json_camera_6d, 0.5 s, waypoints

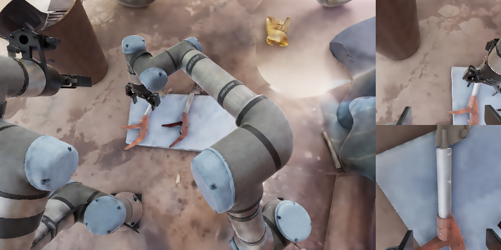R -194 -85 885, -7 56 83, 92 35 -16, 88. L -334 -123 580, 0 -15 99, 100 0 0, 88. Camera 920, -1 -34 -94
{"right": {"position": [-0.194, -0.085, 0.885], "rotation": [0.383, -0.750, 0.540, 0.921, 0.353, -0.163], "gripper": 0.088}, "left": {"position": [-0.334, -0.123, 0.580], "rotation": [0.004, -0.988, -0.153, 1.000, 0.005, -0.004], "gripper": 0.088}}

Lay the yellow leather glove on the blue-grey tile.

{"right": {"position": [-0.114, -0.224, 0.938], "rotation": [0.324, -0.821, 0.470, 0.939, 0.341, -0.051], "gripper": 0.088}, "left": {"position": [-0.334, -0.123, 0.580], "rotation": [0.004, -0.988, -0.153, 1.000, 0.005, -0.004], "gripper": 0.088}}
